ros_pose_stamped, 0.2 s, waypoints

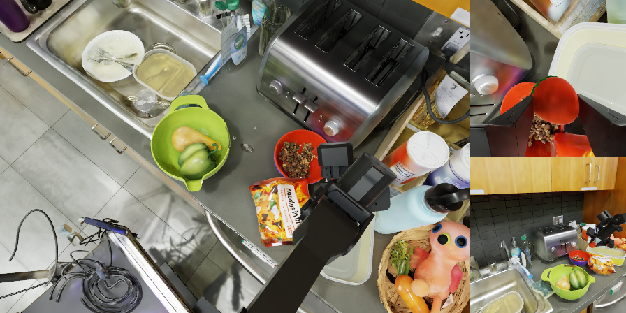R 434 -25 125, 62 4 -79, -61 -62 -50, 36. Camera 173 35 742, 26 23 -94, 61 -79 -2
pose: {position: {x: 0.4345, y: -0.0247, z: 0.1254}, orientation: {x: -0.853, y: 0.408, z: -0.286, w: 0.158}}
gripper: {position: 0.0358}

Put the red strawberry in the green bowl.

pose: {position: {x: 0.4193, y: 0.0350, z: 0.1471}, orientation: {x: -0.895, y: 0.326, z: -0.269, w: 0.144}}
gripper: {position: 0.0285}
